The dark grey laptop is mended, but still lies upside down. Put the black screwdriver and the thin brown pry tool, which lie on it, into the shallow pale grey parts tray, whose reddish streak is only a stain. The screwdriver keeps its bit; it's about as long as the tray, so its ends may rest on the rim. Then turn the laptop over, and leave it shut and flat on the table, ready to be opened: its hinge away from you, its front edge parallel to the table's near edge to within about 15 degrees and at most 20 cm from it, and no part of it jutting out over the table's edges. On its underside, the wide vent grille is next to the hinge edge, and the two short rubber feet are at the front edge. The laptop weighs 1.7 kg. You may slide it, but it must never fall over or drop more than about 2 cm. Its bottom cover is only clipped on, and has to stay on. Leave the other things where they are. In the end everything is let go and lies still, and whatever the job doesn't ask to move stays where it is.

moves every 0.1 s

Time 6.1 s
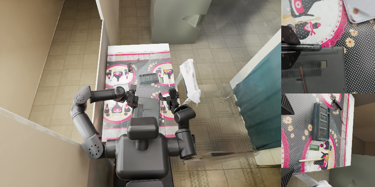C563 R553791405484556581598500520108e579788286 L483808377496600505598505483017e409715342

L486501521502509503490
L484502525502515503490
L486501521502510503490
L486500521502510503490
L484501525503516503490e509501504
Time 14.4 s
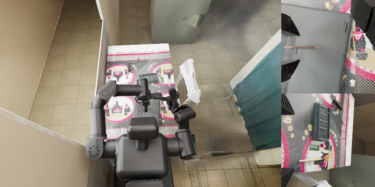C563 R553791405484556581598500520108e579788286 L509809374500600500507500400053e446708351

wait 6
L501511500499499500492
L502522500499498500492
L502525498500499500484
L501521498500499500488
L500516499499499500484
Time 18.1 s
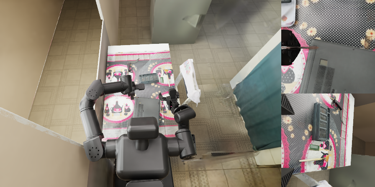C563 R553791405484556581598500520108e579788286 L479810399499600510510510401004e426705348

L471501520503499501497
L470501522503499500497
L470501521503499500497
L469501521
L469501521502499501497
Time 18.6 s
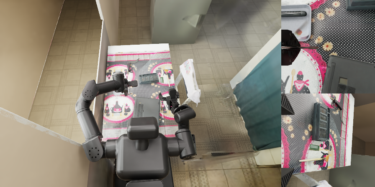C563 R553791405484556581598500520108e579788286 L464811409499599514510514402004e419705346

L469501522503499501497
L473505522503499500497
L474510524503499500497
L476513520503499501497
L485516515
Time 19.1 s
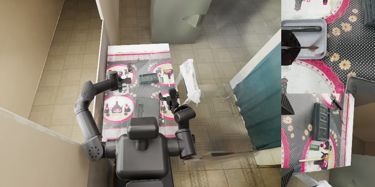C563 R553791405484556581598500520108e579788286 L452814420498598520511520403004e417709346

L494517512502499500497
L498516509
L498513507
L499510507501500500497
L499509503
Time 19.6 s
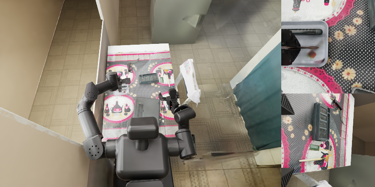C563 R553791405484556581598500520108e579788286 L451821424498598522512522403004e419714347

L500507501
L501507501e505501502
L501507502
L498506502
L498506501
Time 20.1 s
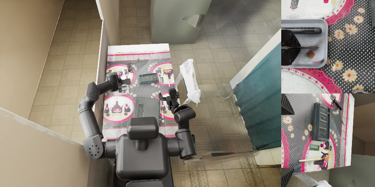C563 R553791405484556581598500520108e579788286 L451824425498598522512522403004e420715347

L500504500
L500502500501500501517
L500500501501500501517
L501500500500500500513
L500500500500500500505
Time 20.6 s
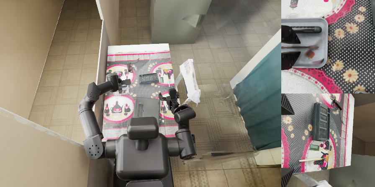C563 R553791405484556581598500520108e579788285 L450825425497597522512523403018e420716347

hold
hold
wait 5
R505501492503497496500 L503486495
R511503483507495493500 L505472489499501499500
R510507482505496493500 L505473493
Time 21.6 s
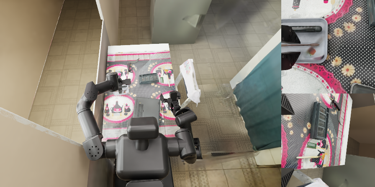C563 R556791402484551584597493523108e587785277 L451819422498598522511522403019e418711346

R509511480504495493492e536480462 L509479487498503499523
R510506480506493492492e540473457 L514481477496504498523
R514510476506493490493 L516479474496505498518
R509508484503496494500 L510486485497503499507
R511510479504495493494 L512494482497503498514
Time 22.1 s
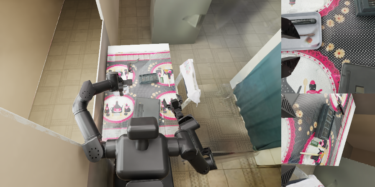C563 R561792394481543588593479531099e602773259 L457811412501599516506516401042e415704344

R516505475510493490495 L515498473497504498513
R513513477504495492500 L513499480498503499510
R514516475504495491493 L513499482498503499514e501492499
R518506474510492489495 L514501477497503498511
R514514477504495492500 L509501483498503499508
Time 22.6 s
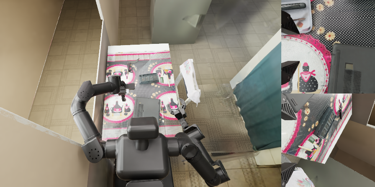C563 R568794383477532592584459536091e609758242 L464811401505599511501511401062e414701343

R516513478504495492494 L508503484498502499511
R517506475510492489495 L510504481498502499510
R516511480505495492500 L509503486498502499507
R516511480505495492494 L509503487498502499510
R516505478510491489495 L510505483498502499508
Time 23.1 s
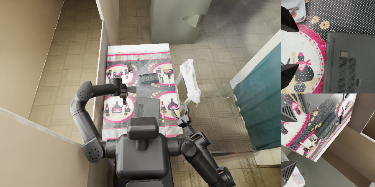C563 R573795375471523593574444537086e610750236 L467812395506599508498508400073e413701343

R523513473510490488492 L512507480497503498513
R523511474510490488494 L511508481497503498509
R523511475510491487492 L510507483498502499512
R523510475511490487494 L509507484498502499508e504499502
R523509476511490488492 L508506487498503499509
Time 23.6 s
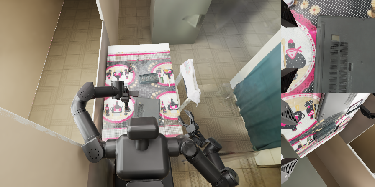C563 R583800359455511589549420535074e614747238 L473816385509600503494504400090e414702343

R524508478511490488494 L505506489498502500506
R523508479511490488492 L505505491499501500507
R522508480512490488495 L505506491499501499505
R520509480512490488492 L505505492499502499506
R519510481512490488494 L505505493
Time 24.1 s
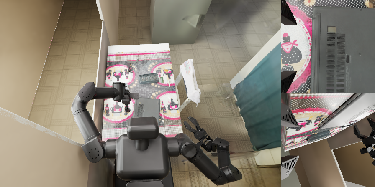C563 R593805346440504580525406523064e617751246 L475819381509600501491502400099e415702343

R518513480511491489495 L504504494499501499505
R517516479510492491500 L504504494
R512513485506495494500 L503503496
R507516484505495495500 L503502497499501500500
R506519481506494495500 L503502497
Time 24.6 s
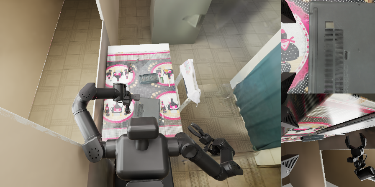C563 R599812336431501572510401510060e619752252 L476820379510600500490501400102e415703344

R505521483505494495500 L503502498
R504516487504496496500 L502501498
R502510492503497498500 L502501498
R501508493502498498500 L502501498
R502508494502498498500 L502501498
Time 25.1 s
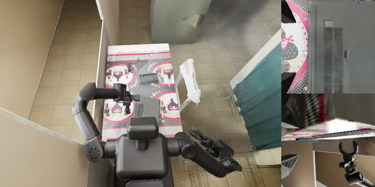C563 R601818330426500568504400504060e620754256 L476821378510600500490501401102e415704344

R502508494502498498500 L502501498
R501507496502498498500 L502501499499500499500
R501505496 L502500499
R501505496501499499500 L501500499
R501505496501498499500e504498506
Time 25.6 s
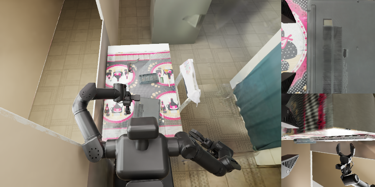C563 R602821328425500566501400501060e620755257 L476821377510599499490500401102e415704344

R501504497502498499500e504498507 L501501499
R501504497
R500503498
hold
hold
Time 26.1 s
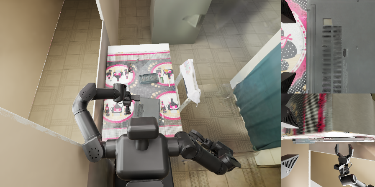C563 R602823327424500565501400500060e621755259 L477821377511599499490500401102e415705344

hold
L501510500
L501520500
L503525498
L504525498
L509515497
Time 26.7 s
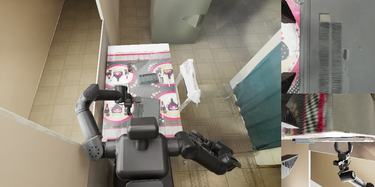C563 R602823327424500565501400500060e621755259 L479830377511599499490500400102e418710346

L512506497499501500500
L518500498
L522500497500502499500
L535499494500504497500
L540499492499504496500
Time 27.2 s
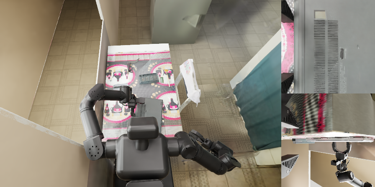C563 R602823327424500565501400500060e621755259 L488832376511599499487500401104e424712348

L531498493499503496500
L531499493499503495500
L535500492499503494500
L533499491499503495500
L533498490498503494500
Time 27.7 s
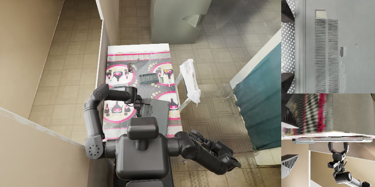C563 R602823327424500565501400500060e621755259 L502832374517598497483500401104e431716350

L535499491498503493500
L531499491499503494500
L532498490499503494500
L536498489498503493500e509516501
L532497489498503494500e506517500
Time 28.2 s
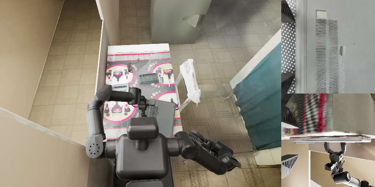C563 R602823327424500565501400500060e621755259 L514832372525597496480501402104e434720351

L533497487498503494500
L536498488498503494500
L532497488498503495500
L532497488498503495500
L534498488498504496500
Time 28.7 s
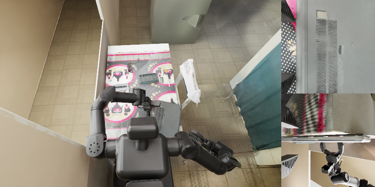C563 R602823327424500565501400500060e621755259 L527831368532594492476500403104e440725351

L530498488499504496500
L531497486499503497500e514516498
L533499486499503498500e519518497
L530498486498503497500
L524497487498503498500
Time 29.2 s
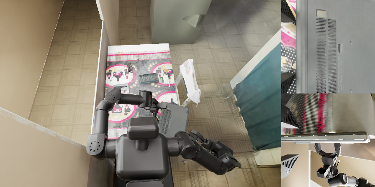C563 R602823327424500565501400500060e621755259 L542831363535593490471500404105e449732350

L521499491
L524499489500502499500e509532492
L525498485498502498500
L509493489497501497500
L497489491496500497500
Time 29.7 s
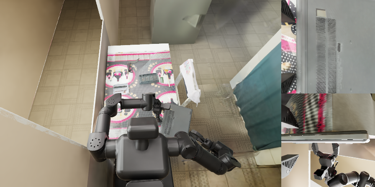C563 R602823327424500565501400500060e621755259 L548830361535593489470500405104e450744346

L492491500
L488483505
L483473505
L489479506
L497492502
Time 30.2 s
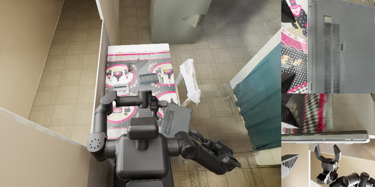C563 R602823327424500565501400500060e621755259 L542822363536593488469500405104e443740348

hold
hold
hold
R496501507500500499494 L489489502501500501500
R491502514500499499494 L479479505501500503500
R491499515 L481479507502500503500
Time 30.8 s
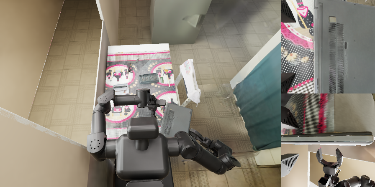C563 R600823329423501564499400500056e621756260 L538818363533594488469499405104e440737349

R490500514500500501493 L481479507502500503500
R488501513500500501494 L476478507501500504500
R487501513 L473475510502499504500
R492500508e502499504 L485484506
R493500506e503498503 L483487506501499502500
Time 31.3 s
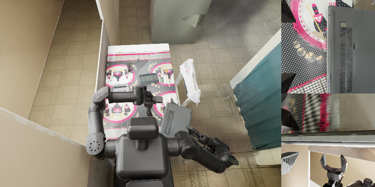C563 R596823336423500564500400499050e620757262 L526808367528596491470499404104e433728350

R492502505 L474486506501499503500
R491501507 L468483511502499504500
R494499505 L481490505
R497499501500500501460 L480493506501499503500
R498500500500500500460 L471493506501498504500
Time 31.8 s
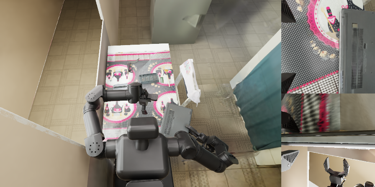C563 R593824338423501564499400500032e620757262 L514802370523597493472499404104e425722349

R499500500500500500460 L465490511502497504500
R499497500500500501478 L479494506e488484497
R499498500500500501477 L479495506501499503500e489483496
R499498500500500501477 L470494509501499504500
L464493511501498504500
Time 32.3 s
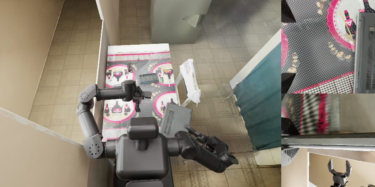C563 R593824338423501564499400501023e621756262 L499799374517598495476499403104e417714346

L478496506
R495490502499500495490 L479495506501499503500
R490481504497500491490 L471494507501499504500
R493483501498499492490 L474494508501498503500
R485485502498499493490e506477484 L479496506501499502500e490487494
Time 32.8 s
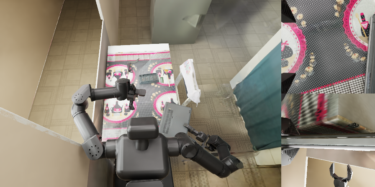C563 R589819339424511564489401504023e622750255 L487796377513599496478499402104e410710343

R473485506498499492490e503478482 L479496505501499502500e491486493
R468484507498498492490 L475495508501498503500
R467489506499498495490 L478495506501499503500
R466493507499499497490 L480496506
R464495508499498498490 L481496505501499502500
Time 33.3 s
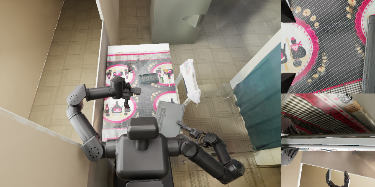C563 R573814343424521562479402507023e622745248 L476794380509600498480500402104e405705339

R477496505 L487497504
R476497505500499499490 L488497503500500502500
R469497508500499499490 L485497503500500502500
R461496509500497499490e499505503 L483497505501498502500
R474497505e501502504 L489498504
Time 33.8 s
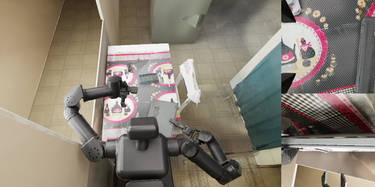C563 R559813346423523559477403507023e620747247 L470792381506600499482500402104e402703337

R475496505500498499490 L490498503500500502500
R469496509500498498490 L487498503
R462495510500497498490 L485497505501499502500
R474496506 L490498503
R477493508500497497490 L492498502
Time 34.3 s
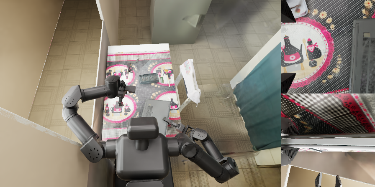C563 R546811350422526556473404507023e620750250 L465791383504600499482500402104e401702335

R473489514499497494490 L490499502500499501500
R468486516499496493490 L489498503e499493497
R474480515499496489490e512494519 L490498503e499492497
R481475515498496485490e516488522 L489497505501499502500
R489480511499497488490 L492499503
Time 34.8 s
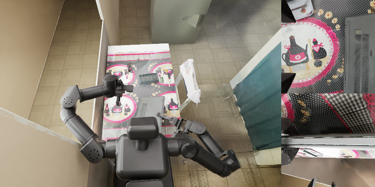C563 R534803356425542551456411509023e624748257 L460790384502600500483500401104e399700334

R493483510500498489490 L494499502
R495482511499498488490 L494499502
R496483511500498489490 L494498503
R498487510501499492490 L495499502
R500489509501500493490 L496499501
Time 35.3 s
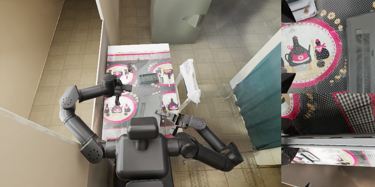C563 R531796359431555547441420509023e628745265 L458790384502600500483500401104e399699333

R501489509501500493490 L496500501500500501500
R501490509501500493490 L497500501
R501492509501500494490 L497500501
R501493509501500495490 L498499501
R502493509501501495490 L497499501
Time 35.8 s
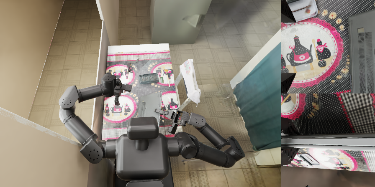C563 R530793360436562545434426509023e630743271 L457789385501600500483500401104e398699333

R502493508501501495490 L497499501
R502494508501500496490 L497500501
R502496507 L498500501
R502497506
R502498505
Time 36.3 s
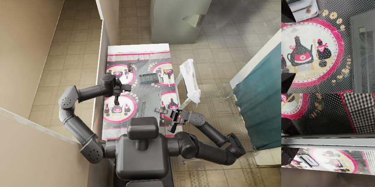C563 R530791361438565545431428508023e631741274 L456789385501600500483500401104e398699332

R502498505
R502499505
R502499505
R502499504
R502499503
R502499503
R502499502
R501499502
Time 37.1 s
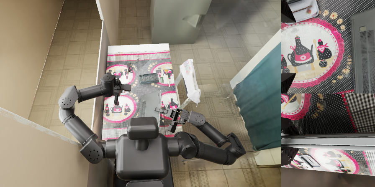C563 R530791362439565545430429508023e632741275 L456789385501600500483500401104e398699332

hold
hold
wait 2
R497491503499499493490
R495482507498498485490
R494474507499497480490
